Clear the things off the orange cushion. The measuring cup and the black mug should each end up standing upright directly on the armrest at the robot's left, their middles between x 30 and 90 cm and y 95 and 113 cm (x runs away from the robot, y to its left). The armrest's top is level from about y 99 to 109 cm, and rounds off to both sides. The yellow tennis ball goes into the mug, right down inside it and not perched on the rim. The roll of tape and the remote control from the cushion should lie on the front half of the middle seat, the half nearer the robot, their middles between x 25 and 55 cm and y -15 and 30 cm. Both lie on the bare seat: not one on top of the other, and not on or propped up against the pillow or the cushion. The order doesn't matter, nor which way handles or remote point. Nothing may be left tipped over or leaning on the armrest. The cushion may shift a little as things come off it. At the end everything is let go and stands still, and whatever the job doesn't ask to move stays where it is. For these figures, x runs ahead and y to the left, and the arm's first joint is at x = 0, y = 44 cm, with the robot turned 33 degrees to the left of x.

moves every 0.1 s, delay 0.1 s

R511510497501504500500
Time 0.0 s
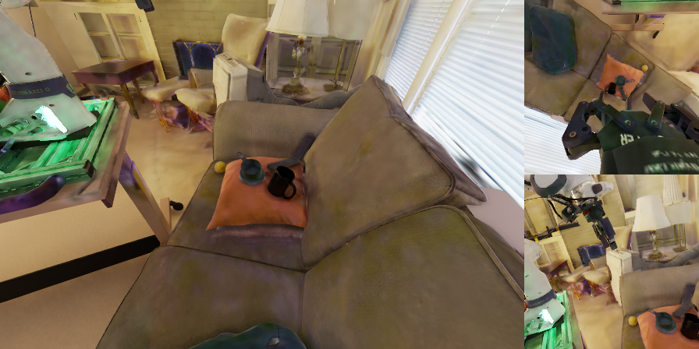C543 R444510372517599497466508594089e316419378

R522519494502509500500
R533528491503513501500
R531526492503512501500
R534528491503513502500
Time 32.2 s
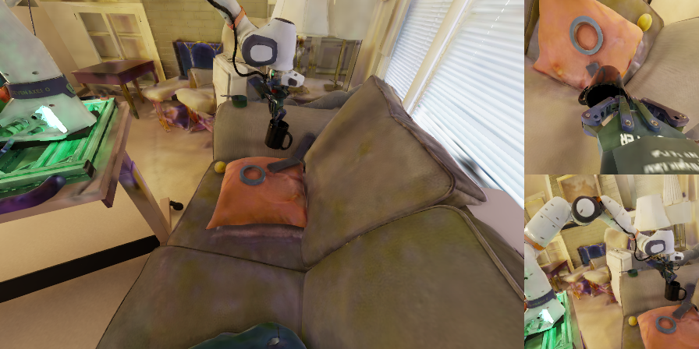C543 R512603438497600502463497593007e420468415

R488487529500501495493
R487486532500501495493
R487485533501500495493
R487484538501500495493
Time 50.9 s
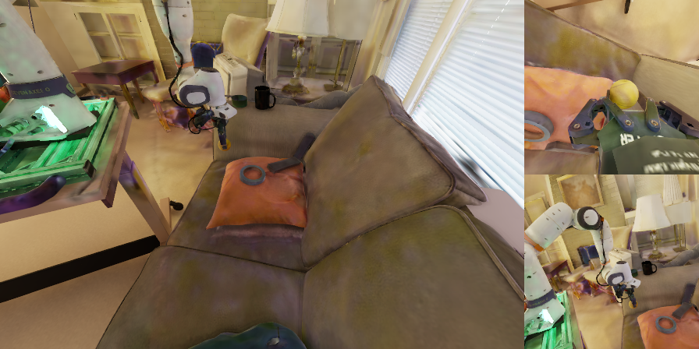C543 R454635455503600504480496598064e413471430

R519426530498484498490
R520430531498484498490
R522432532498485498490
R524434534498485497490
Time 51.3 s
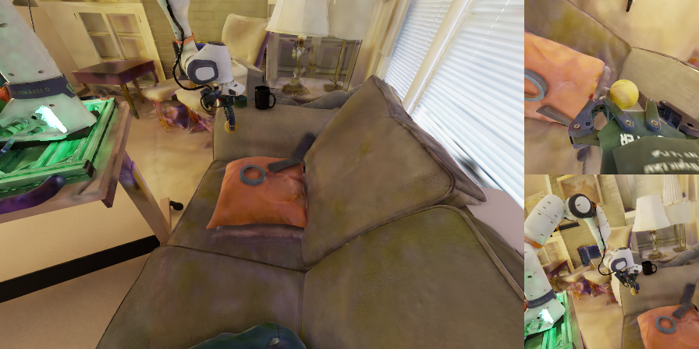C543 R462619465504600505466496594064e409460429

R526435535499485497490
R527436536499485497490
R527436537499485498490
R527437539499485498490
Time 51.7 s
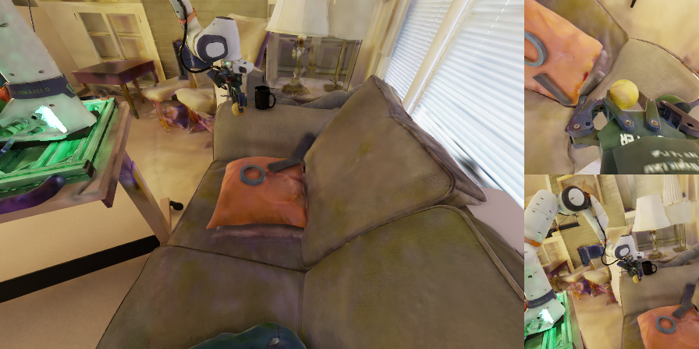C543 R473599477506600507450497586064e404451428

R526437541500485498490
R525438543500485498490
R527442545500485498490
R529446547500485498490
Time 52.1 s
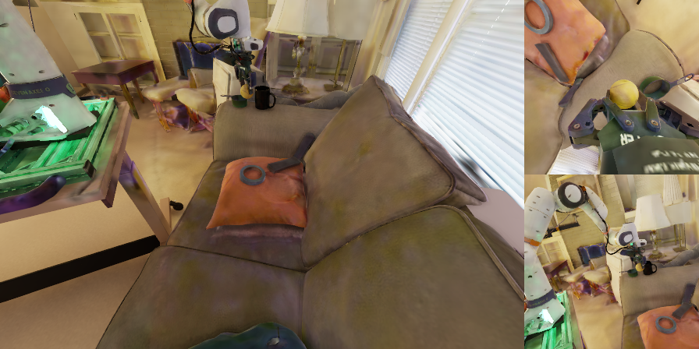C543 R484582488507599508437499578064e403448427

R529460546501486498490
R528473545501488499490
R525487541501489499490
R521497535501492499490
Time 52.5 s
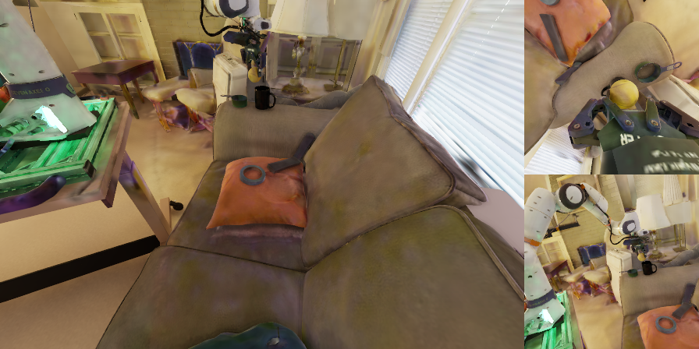C543 R492570498508599509428499569064e403450428

R516507530501493499490
R512513525501494500490
R508514522501494500490
R506512520501495500490
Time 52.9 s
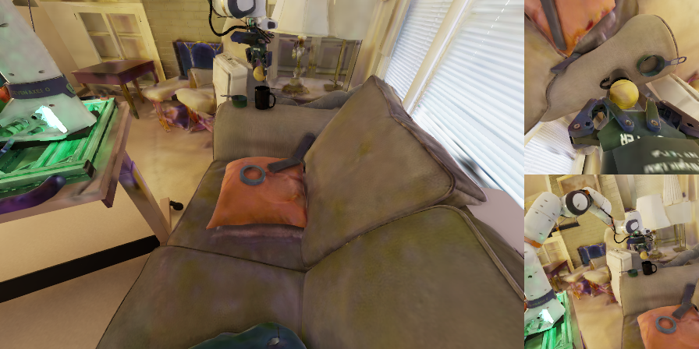C543 R498573504508599510423500564064e407458430

R504509519501496500490
R502506518501496500490
R501504518500497499490
R500504517500497499490
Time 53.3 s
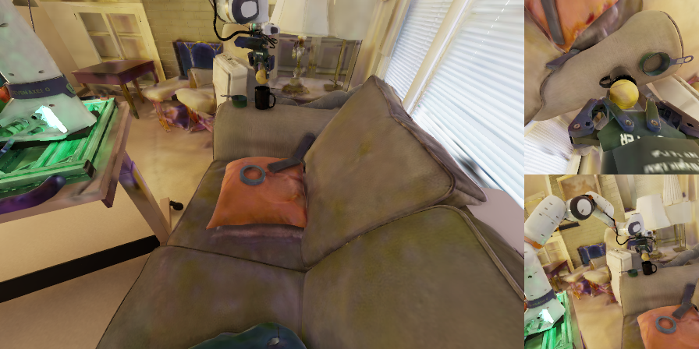C543 R500576506508599510421500561064e409463432

R499504517500497500490
R498503516
R497501514
R496499513
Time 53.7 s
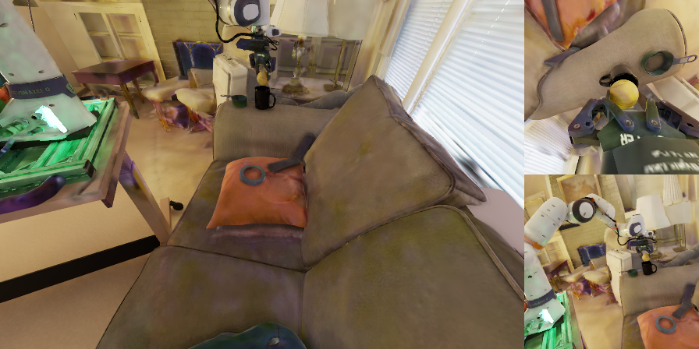C543 R501578508508599510420500560064e410466432

R494498512
R494497512
R493497512
R494497510
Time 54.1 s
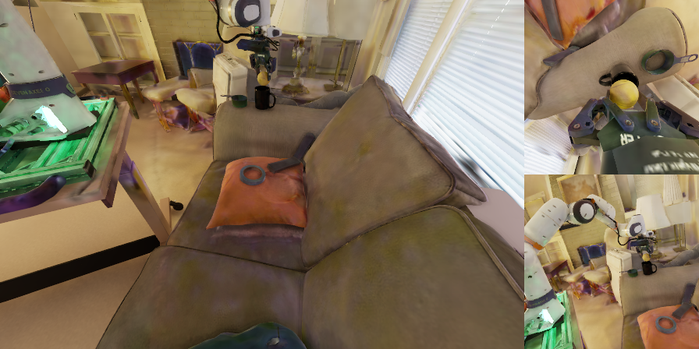C543 R501578508507599511420500560064e410467433

R495498507
R497499503
hold
hold
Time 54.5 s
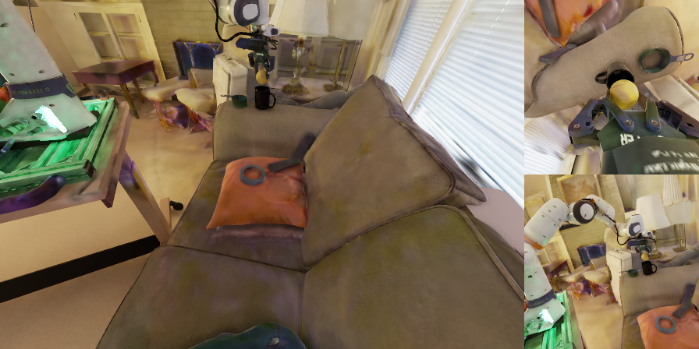C543 R500577511507599511419499558064e410467433

R501500498
R501500498
R501500498
hold
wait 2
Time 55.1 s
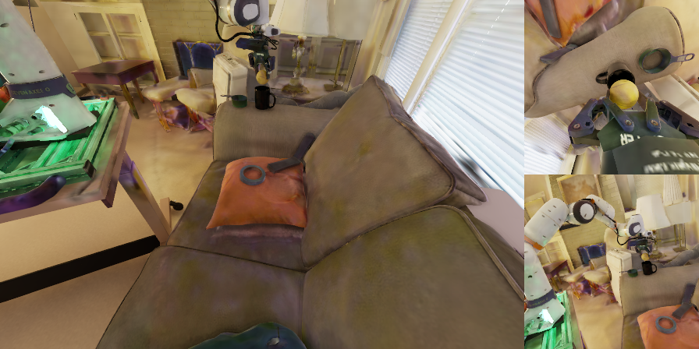C543 R500577511507599511419500559064e409467433

hold
hold
hold
hold
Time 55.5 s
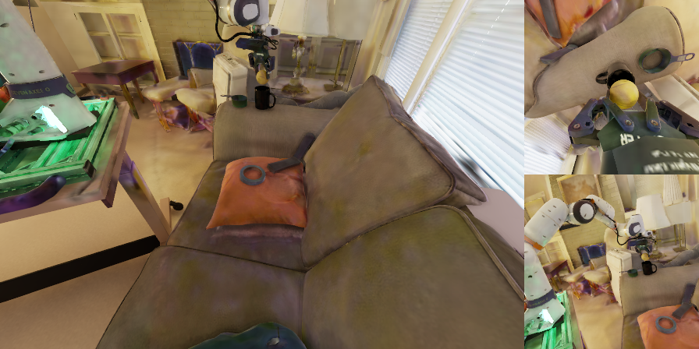C543 R500577511508599511419500559064e410467434

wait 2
R500513500
R500525500
R500532501
R502534502
R505527505
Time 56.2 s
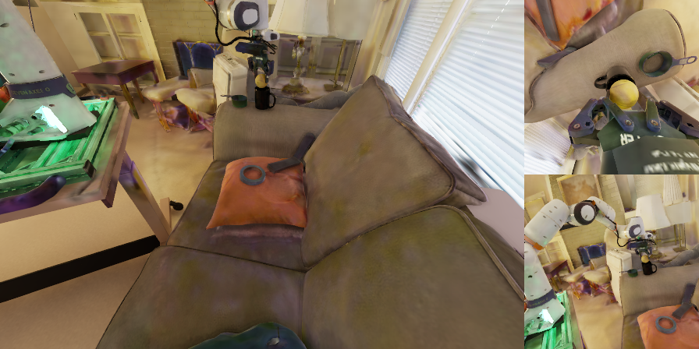C543 R498583509506599509419499559064e410469434

R507520506502500497490
R508511506502500497490
R507505506502500497490
R506502505502500498490
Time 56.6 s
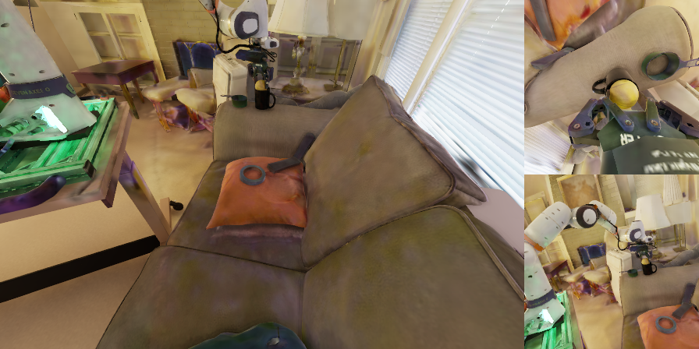C543 R498588510506599509419499559064e411473435

R506502504502500498490
R506502504502500498518
R505502504502500498518
R505503503502500498518
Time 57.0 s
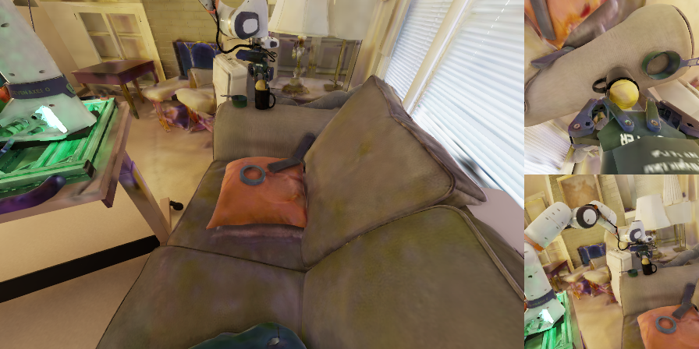C543 R499588510507599510419500559070e411473435

R503502502501500499511
R501502501
hold
hold
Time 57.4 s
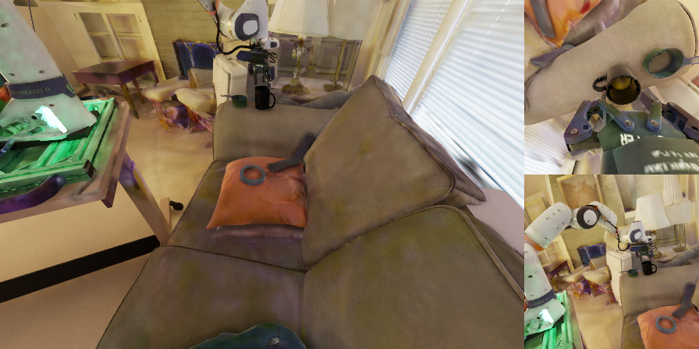C543 R500589511508599511419500559081e411473435

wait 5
R502485488
R505470477501502501500
R507472462501502502500
R505478450502503503500
R500488444502502505500
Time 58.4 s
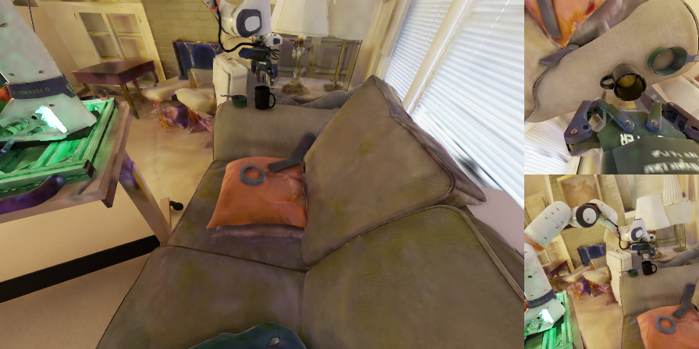C543 R504585506510599511421501562081e412471433

R493495458502500505500
R490501462503500505500
R489506465503500504500
R491509461504500504500
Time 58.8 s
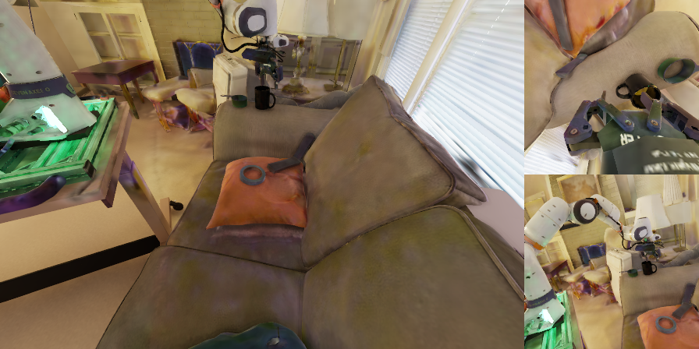C543 R508585491508599511424499564081e415467426

R490505469503500504500
R492507467504500504500
R492509467504500504500
R493514464504500504500
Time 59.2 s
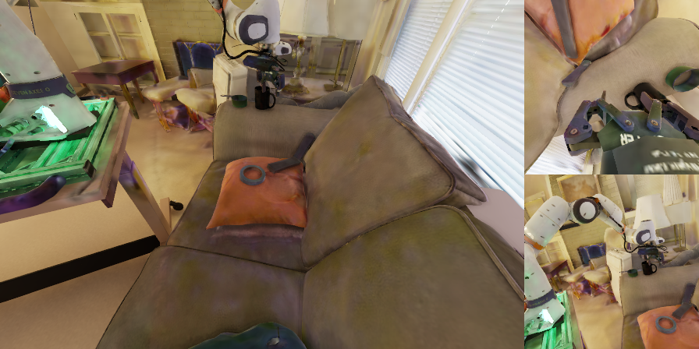C543 R510590481506599511425497566081e417466421

R493510472504500504500
R494513471504500504500
R496516471505501503500
R498520467505501503500
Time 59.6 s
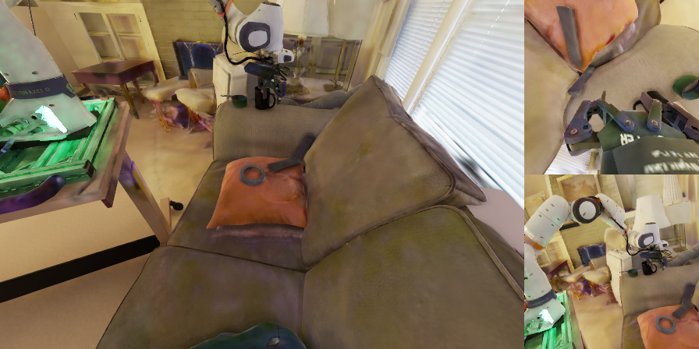C543 R511594470504599512427495568081e419467417

R497517475505500503500
R498518473505500503500
R499518472505501503500
R501521469505501503500
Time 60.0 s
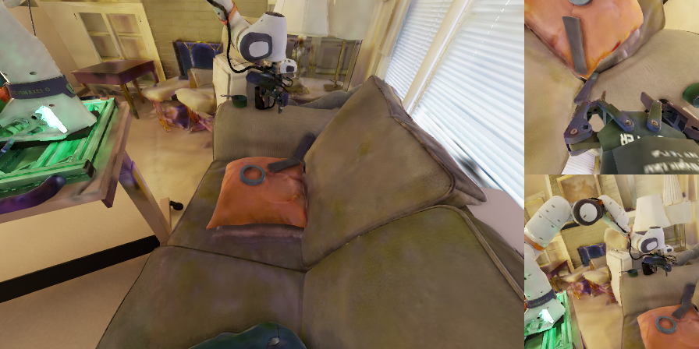C543 R512600461503599513428493569081e421469413

R499516476505501502500
R501517475505501502495
R502518474505501502495
R503520470505501502500
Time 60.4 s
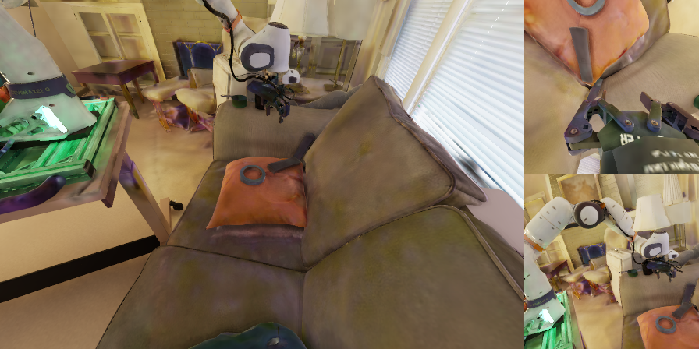C543 R514607450501599514430491571076e424472408

R503516478505500502500
R505517477505501502500
R507519476505501502500
R508521472506501502500
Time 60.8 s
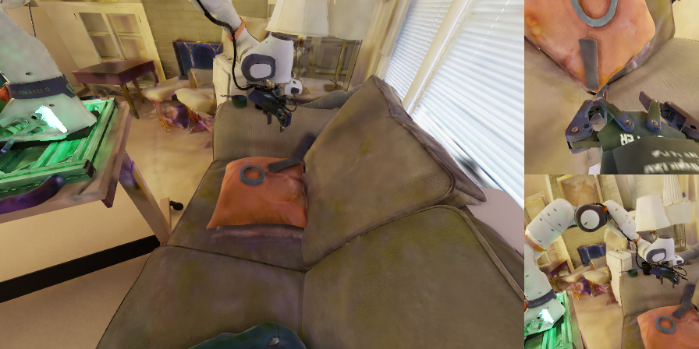C543 R515612440500599515432489572076e425476403

R506517479505501502500
R507518477505501502500
R507519475505501502500
R507520474506501503500
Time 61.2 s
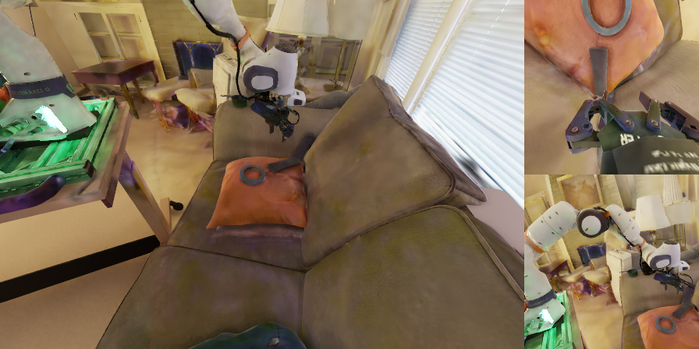C543 R517618432500599515434488574076e427481399

R505517479506501503500
R505515481506500503500
R504512486505500503500
R504510489505500503500
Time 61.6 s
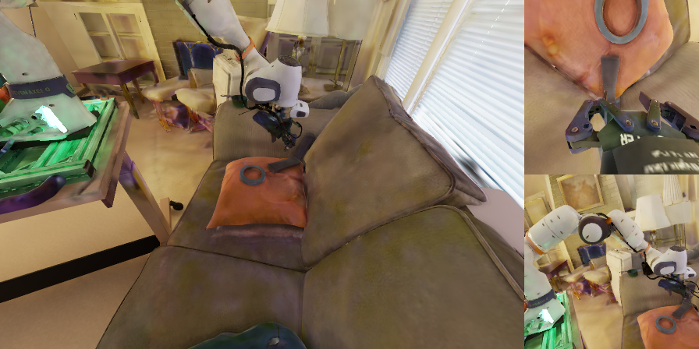C543 R519624423499599517436487575076e428486395

R503508492505500502500
R502507494505499502500
R501506495505499502500
R500504496505499502500
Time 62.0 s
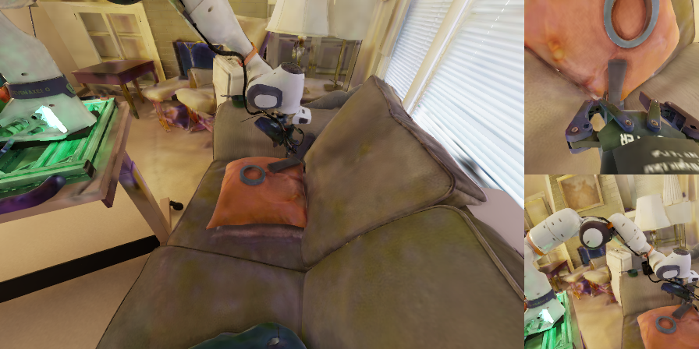C543 R520627418499599517437486576076e429490392

R500503497505499502500
R499503498505499503500
R499503498505499503500
R499502500505499502500
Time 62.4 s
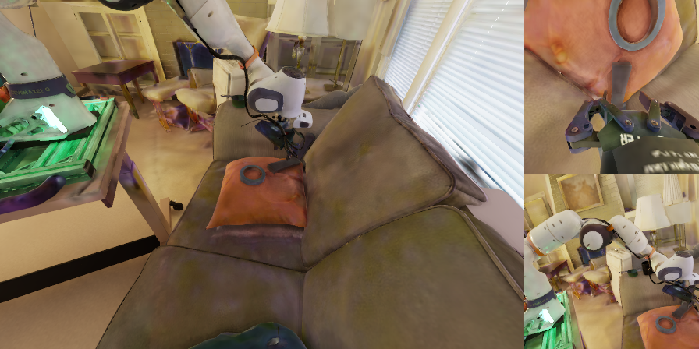C543 R521629415498598517437485576076e429492391

R499500502505499502500
R498499504505499502500
R498498505504499502500
R497498506504498502500
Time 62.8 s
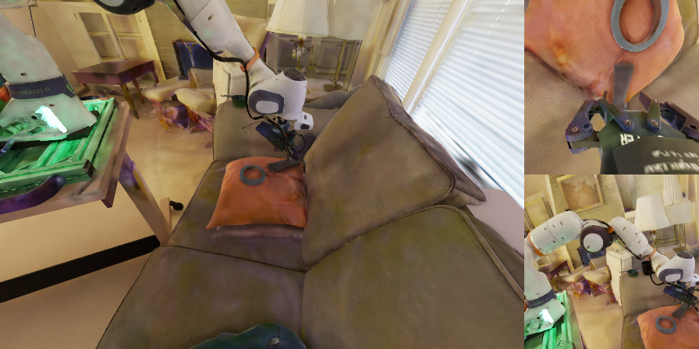C543 R521629414498598518437485577076e429493391

R497498506504498502500
R498498504504499501500
R499499502
hold
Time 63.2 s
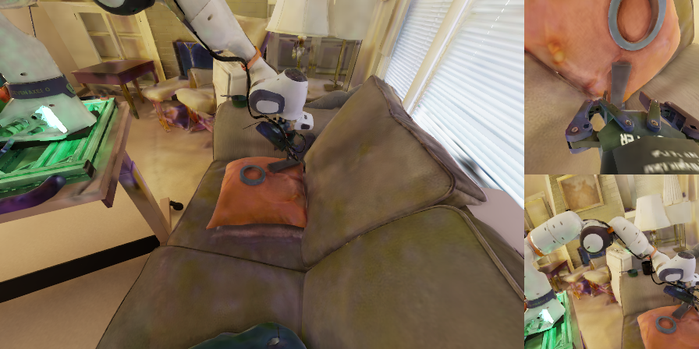C543 R521629416497598521437482575076e429494391

hold
hold
hold
hold
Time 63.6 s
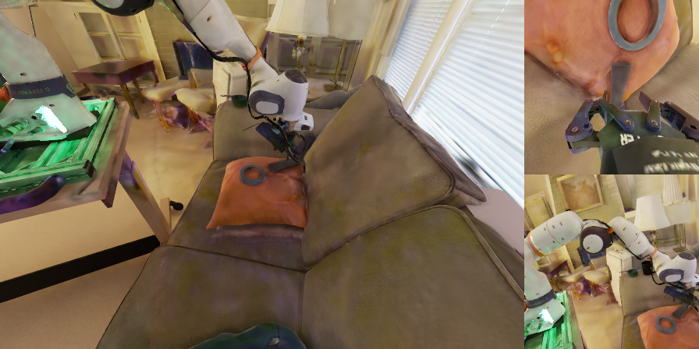C543 R521629416497598522437481575076e429494390

hold
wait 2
R500513502
R500524504
R501531506500500499500
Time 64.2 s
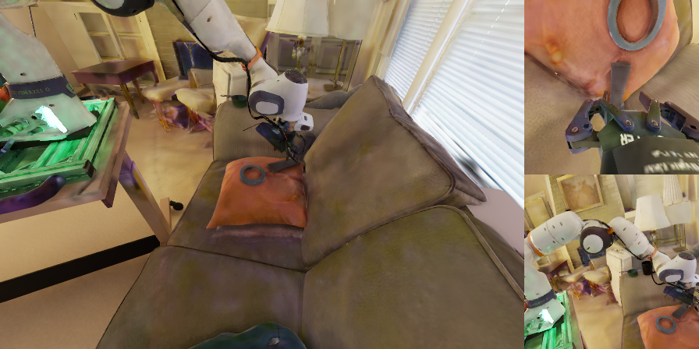C543 R520630416497597522437481575076e429495390

R503533507
R505529507
R507524506
R508519505
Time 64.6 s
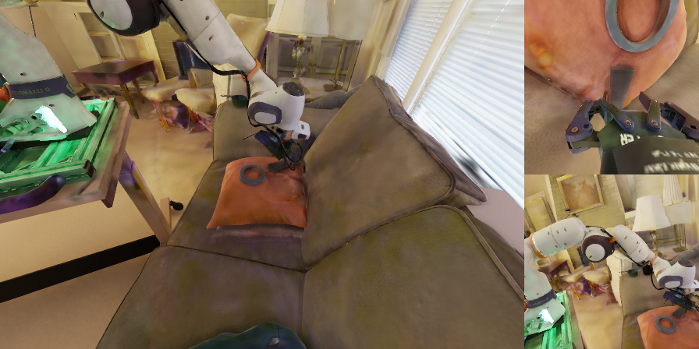C543 R519638417496597523437480575076e428502391

R507515504500499497500
R506512504
R506510503
R506510503
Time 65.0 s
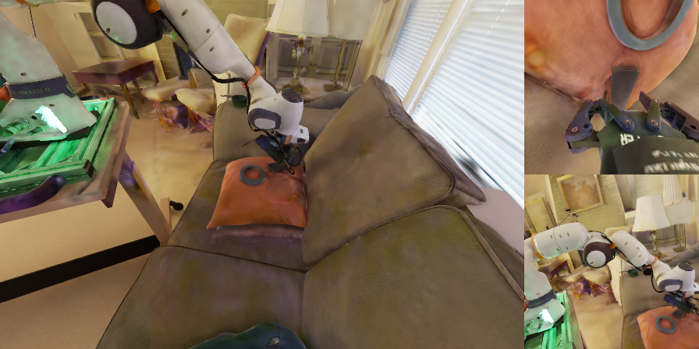C543 R520643418497597524437480575076e427508391

R505510503
R504509503
R504507503
R503504503
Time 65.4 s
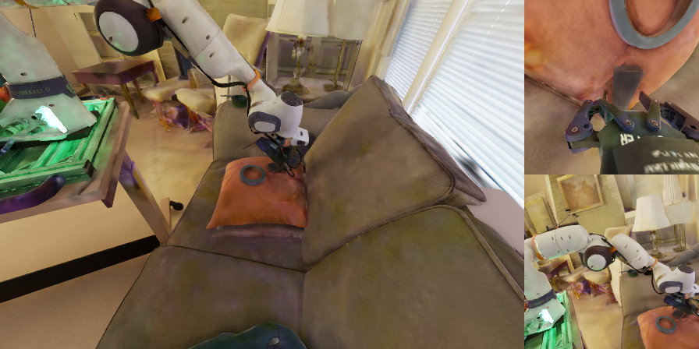C543 R520646418498597524437480575076e427511392

R503502503
R502501502
R502500502499499500460
R501501501499500500460
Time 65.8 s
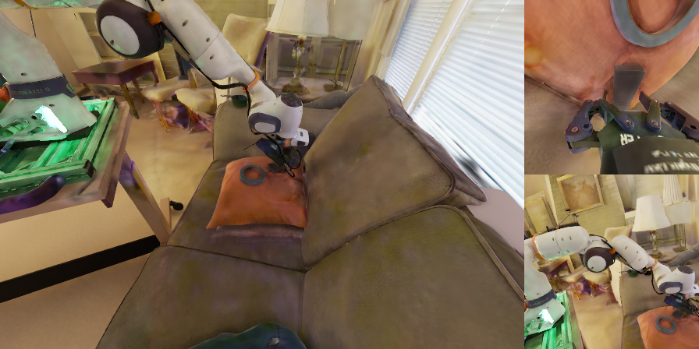C543 R521646419498597524437481575073e427512392

R501501500499500500460
R500501499499500500460
R500501498499500500460
R499501498499500500460
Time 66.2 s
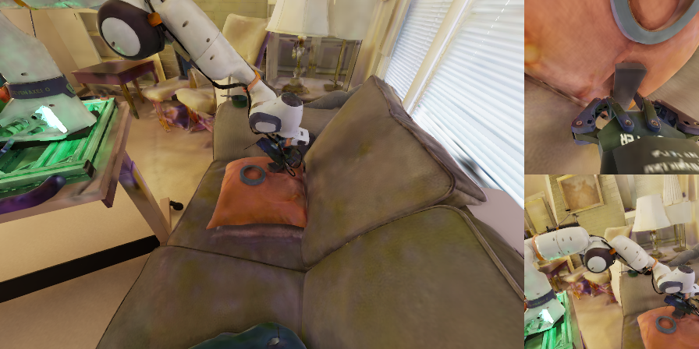C543 R521646420498597524436481575051e426513392

R499501498499500500460
R499501498499500500460
R499501498
R499501498
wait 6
R497478494
